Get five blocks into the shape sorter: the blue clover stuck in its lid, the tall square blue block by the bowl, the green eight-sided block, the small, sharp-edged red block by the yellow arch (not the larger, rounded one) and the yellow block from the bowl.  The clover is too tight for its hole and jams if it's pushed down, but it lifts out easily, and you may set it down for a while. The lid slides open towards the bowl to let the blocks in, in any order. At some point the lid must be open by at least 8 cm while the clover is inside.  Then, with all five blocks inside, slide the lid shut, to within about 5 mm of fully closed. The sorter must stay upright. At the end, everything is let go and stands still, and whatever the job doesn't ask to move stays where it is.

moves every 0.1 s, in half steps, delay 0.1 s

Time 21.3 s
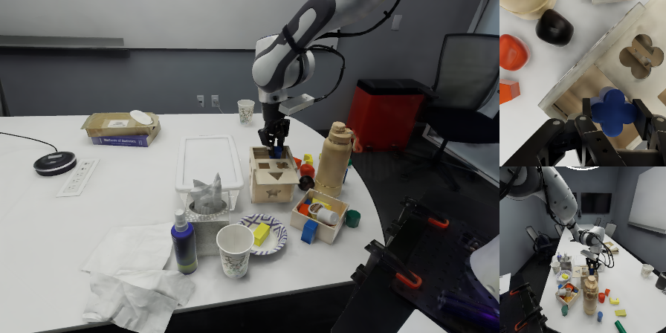C534 R525617445514598487433500426044e576481378

R495504455
R499504429
R503502411
R508496398
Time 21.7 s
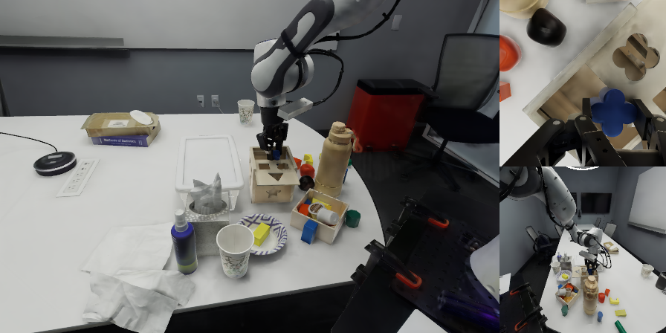C534 R524619442514598487434500425044e575481377

R510494418
R511494439
R511494462
R510494476
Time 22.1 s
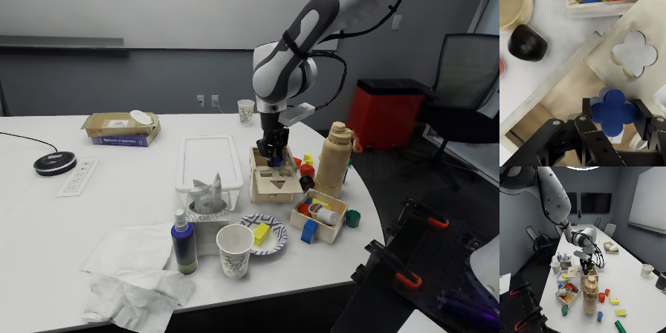C534 R523619432514598488435500424044e574477373

R504492499497504497490
R498488516493504493490
R491492539486502483490
R482498565479502475490
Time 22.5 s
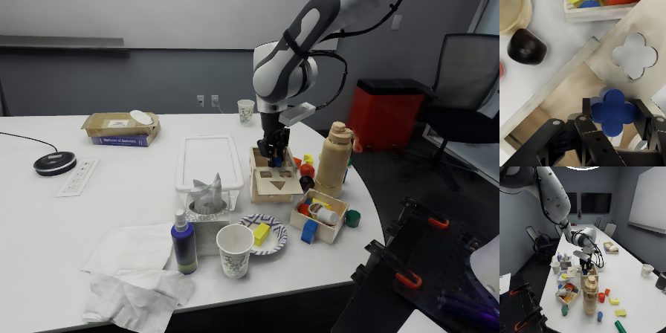C534 R524618431516598486434500424044e574477373

R487538553479502475490
R498574535482500478490
R507590516486500483490
R511588503490498487490
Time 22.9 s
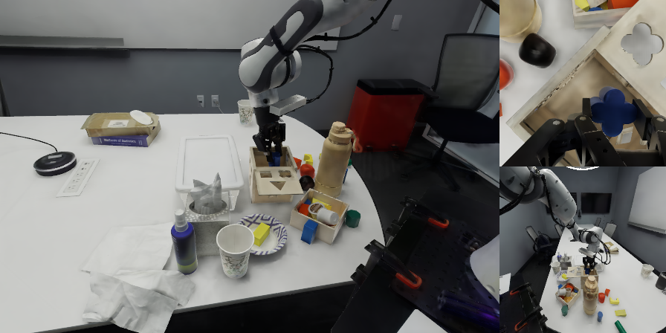C534 R524619436525594477433500426044e571486377

R510572502495498491490
R510554502497498494490
R508532506
R507526507
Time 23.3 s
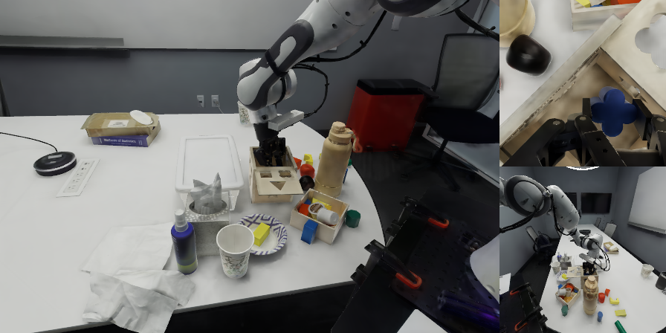C534 R525630434529592473433499426044e569495380

R505524509
R506526506
R507530504
R508536503
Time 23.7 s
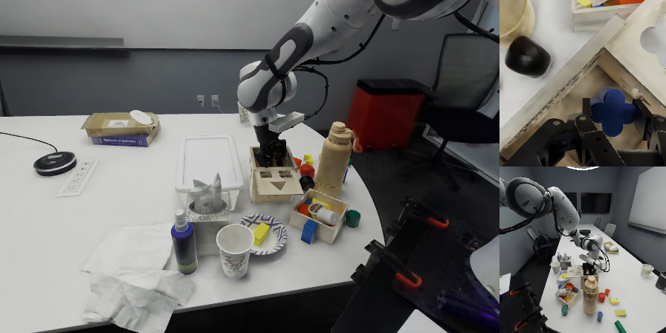C534 R526631434529592472433499426044e569496380

R510540502
R507538502
R506528503
R503520506
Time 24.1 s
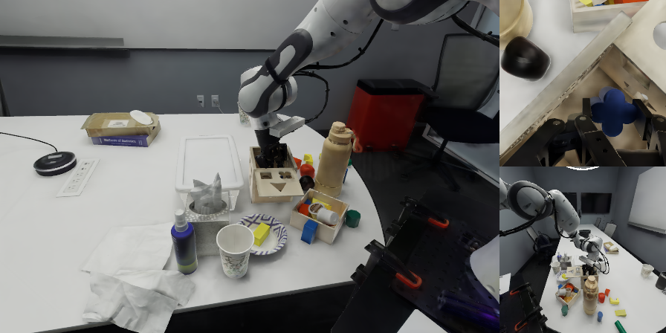C534 R527635433529591472433499426044e569498381

R501512507
R500510508
R500510508
R500510508
R501510507
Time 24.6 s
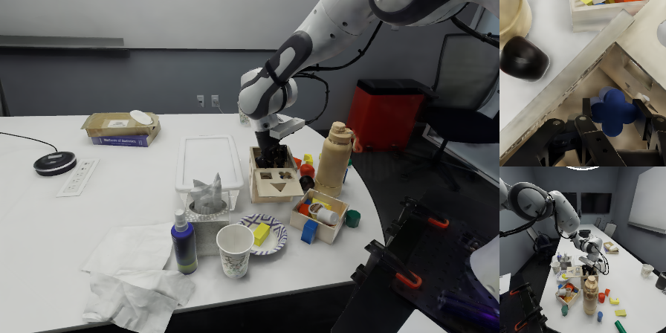C534 R527635433529591472433499426044e569498381

R501508507
R501506507
R500502506
R498500504
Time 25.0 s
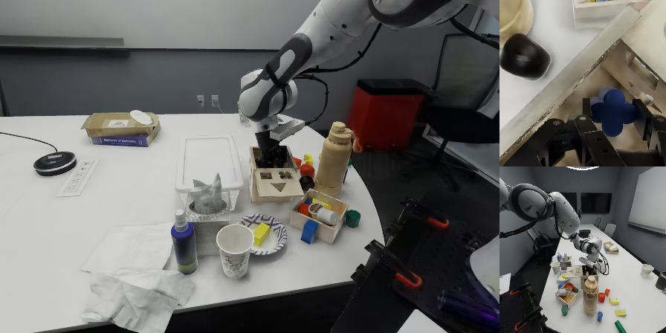C534 R527637433530592473433500425044e568499381

hold
hold
hold
hold
R503498497500500500514
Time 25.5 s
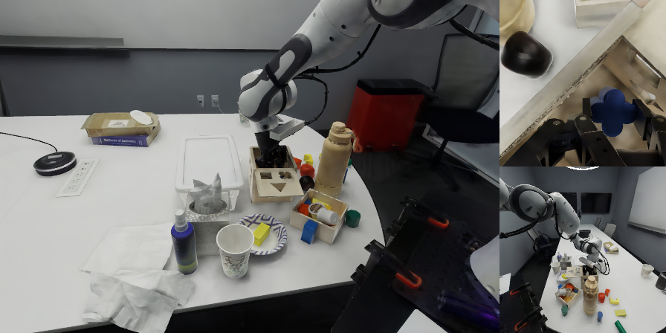C534 R527637434530592474434500425044e568499381

R506496494500500500511
R502478496500500500511
R497460497500500500505
R489428505
